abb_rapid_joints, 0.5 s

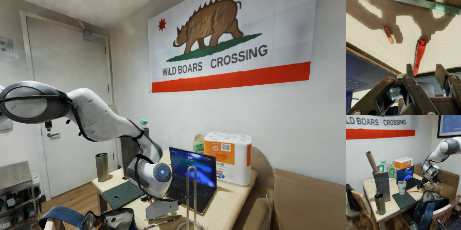R joints -16 41 -2 -106 64 135 -132, 641 -87 56, 31 56 -77, -88 48 0, 38. Camera 211 -619 582, 75 66 -12, 66 -75 -2
MoveAbsJ [-15.5,41.4,-2.4,-105.7,64.4,135.3,-132.3], vmax, fine, tool0;
g_MoveTo 38.0;

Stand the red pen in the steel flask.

MoveAbsJ [-16.2,46.7,-1.0,-102.5,66.0,137.0,-134.5], vmax, fine, tool0;
g_MoveTo 37.4;
